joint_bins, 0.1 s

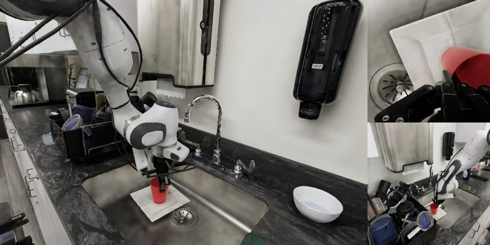R joints -3 44 6 -113 8 160 17, 609 41 -61, 5 11 -99, 41 90 12, 4. Camera 206 -458 399, 69 67 -28, 71 -71 4

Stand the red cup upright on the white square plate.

128 128 128 128 128 128 128 0
